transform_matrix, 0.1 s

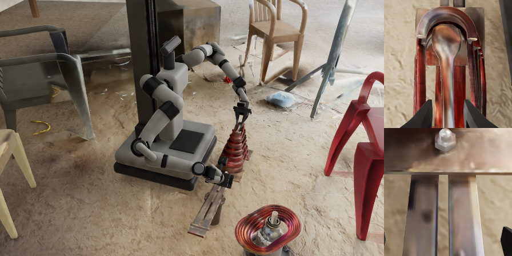R 387 -210 162, 1 64 -77, 100 -1 0, 89. L 397 115 312, 0 -73 -68, -100 0 0, 24. Base. Camera 672 -1473 1372, -27 78 -56, 94 33 0
right matrix: 0.011 1.000 0.009 0.387 0.772 -0.014 0.635 -0.210 0.635 0.000 -0.772 0.162; gripper: 0.089
left matrix: 0.000 -1.000 -0.001 0.397 -0.680 0.001 -0.733 0.115 0.733 0.001 -0.680 0.312; gripper: 0.024
base: 0.000 0.000 0.000

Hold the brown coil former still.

right matrix: 0.004 1.000 0.011 0.388 0.773 -0.010 0.634 -0.213 0.635 0.006 -0.773 0.159; gripper: 0.090
left matrix: 0.015 -1.000 0.009 0.397 -0.680 -0.017 -0.733 0.117 0.733 0.005 -0.680 0.306
